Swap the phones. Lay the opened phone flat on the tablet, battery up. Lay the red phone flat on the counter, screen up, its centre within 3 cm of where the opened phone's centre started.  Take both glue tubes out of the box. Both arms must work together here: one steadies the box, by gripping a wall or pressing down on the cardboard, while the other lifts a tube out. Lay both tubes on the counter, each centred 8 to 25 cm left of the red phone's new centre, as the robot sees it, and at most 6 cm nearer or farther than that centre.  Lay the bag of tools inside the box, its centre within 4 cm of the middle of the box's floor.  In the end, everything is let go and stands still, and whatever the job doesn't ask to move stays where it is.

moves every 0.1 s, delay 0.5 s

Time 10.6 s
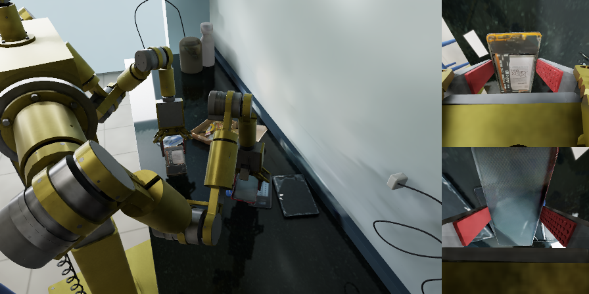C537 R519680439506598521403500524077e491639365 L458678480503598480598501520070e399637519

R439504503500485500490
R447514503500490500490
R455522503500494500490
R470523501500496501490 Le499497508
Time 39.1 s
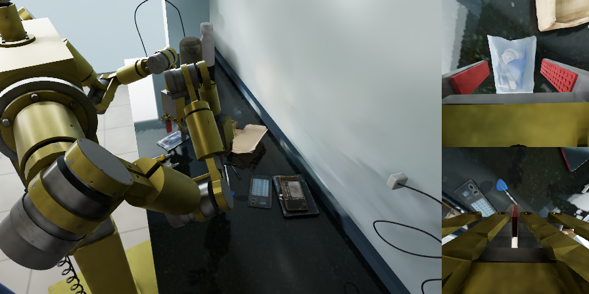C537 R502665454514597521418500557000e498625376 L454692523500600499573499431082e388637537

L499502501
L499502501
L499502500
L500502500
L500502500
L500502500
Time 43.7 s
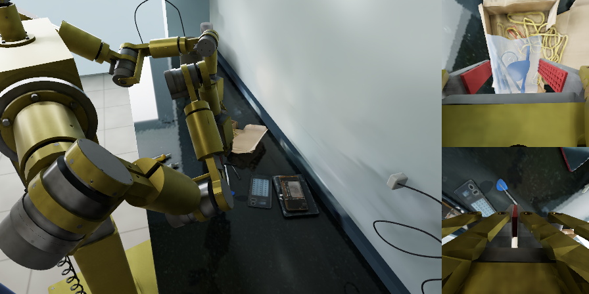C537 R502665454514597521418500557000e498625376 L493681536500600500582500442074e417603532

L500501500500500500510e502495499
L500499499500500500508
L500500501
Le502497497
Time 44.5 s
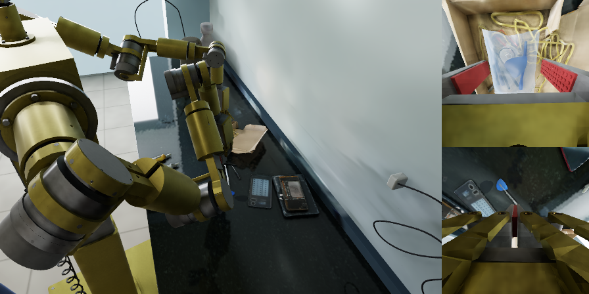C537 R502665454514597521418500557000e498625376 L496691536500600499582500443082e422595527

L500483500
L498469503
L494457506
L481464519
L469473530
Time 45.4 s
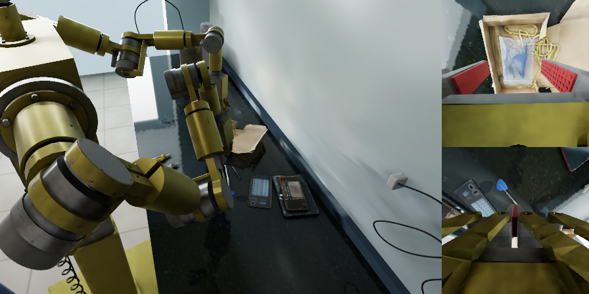C537 R502665454514597521418500557000e498625376 L494675539500600500582500442082e419595534

L482492517
L489495511
L495497506
hold
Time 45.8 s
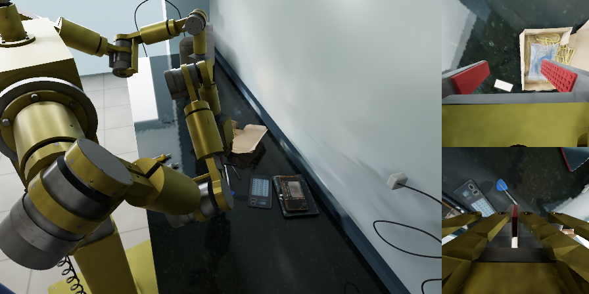C537 R502665454514597521418500557000e498625376 L479666553500600500582500443082e408601548

hold
hold
R500499500500500500540
R500499500500500500540
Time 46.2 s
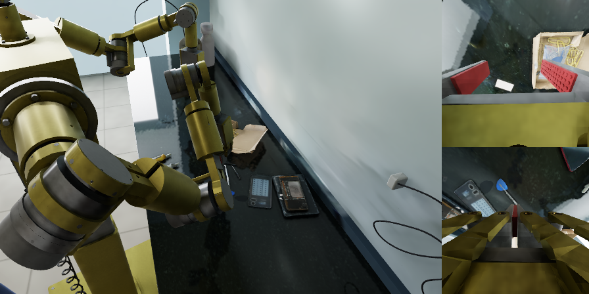C537 R502665454514597521418500557000e498625376 L472663559500600500582500443082e402603554

R500500500500500500540
R500500500500500500540
R500500500500500500540
R500500500500500500534
R500500500500500500519
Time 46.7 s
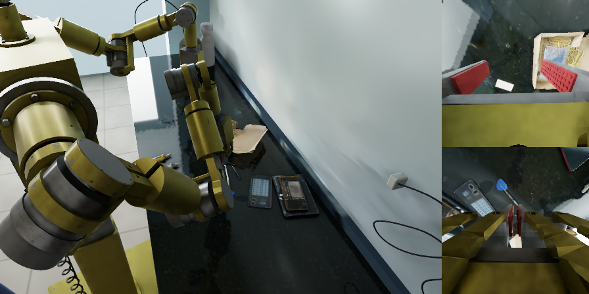C537 R503664454514597521418500557015e498625376 L471663559500600500582500443082e402603554

R500500500500500500508
hold
hold
hold
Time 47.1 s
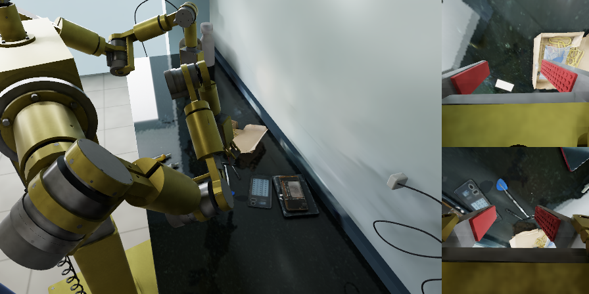C537 R503664454514597521418500557069e498625376 L471663559500600500582500443082e402603554

hold
hold
hold
hold
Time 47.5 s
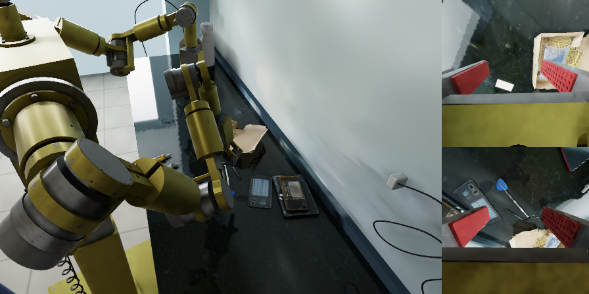C537 R503664454514597521418500557080e498625376 L471663559500600500582500443082e402603554

hold
hold
hold
hold
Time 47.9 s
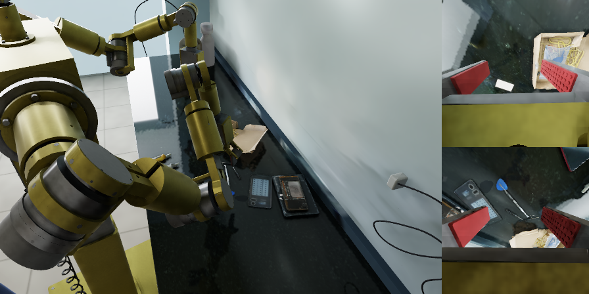C537 R503664454514597521418500557080e498625376 L471663559500600500582500443082e402603554

hold
hold
hold
hold
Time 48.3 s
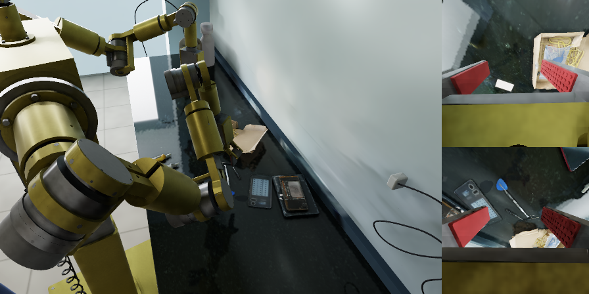C537 R503664454514597521418500557080e498625376 L471663559500600500582500443082e402603554

done
